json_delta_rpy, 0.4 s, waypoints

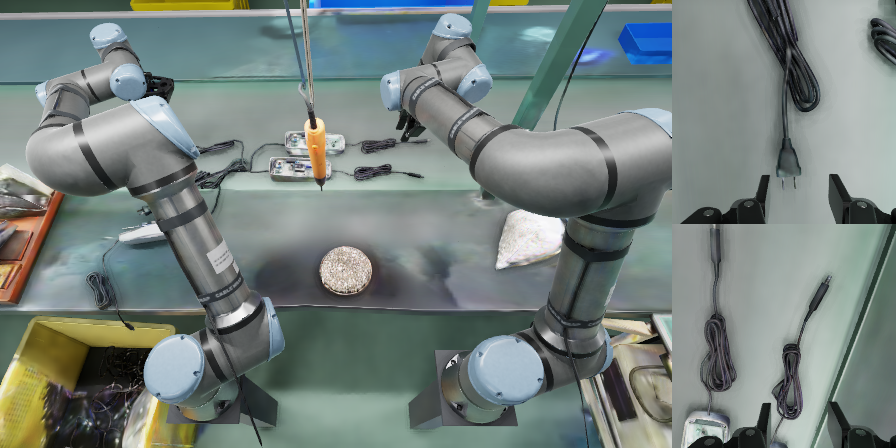R 635 -174 156, -5 24 -97, -98 -21 0, 42. L 711 546 98, -1 0 -100, -100 4 1, 44. Camera -139 -12 983, 50 2 -86, 1 -100 -2

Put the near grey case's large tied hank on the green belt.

{"right": {"position": {"x": 0.1, "y": 0.0, "z": 0.1}}, "left": {"position": {"x": -84.0, "y": -67.2, "z": 102.6}, "rotation": {"roll": 0.1, "pitch": -0.2, "yaw": -0.1}, "grip": 0.50}}
